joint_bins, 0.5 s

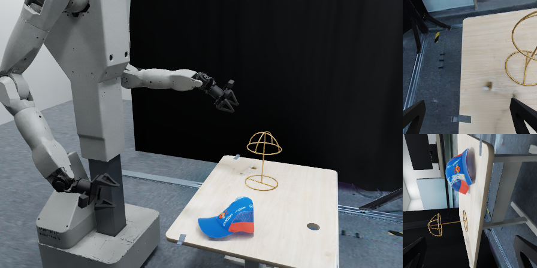R joints 30 -15 -6 69 -91 -20 39, 312 -365 100, 95 22 -22, -22 -5 -97, 89. L joints -6 9 1 -98 1 39 -1, 596 302 310, 79 10 -60, 1 -99 -16, 89. Torso joints -135. Base. Camera 1045 -1351 785, -33 88 -34, 94 35 0

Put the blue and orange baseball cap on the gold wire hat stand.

128 128 128 128 128 128 128 253 128 128 128 128 128 128 128 253 128 148 129 128
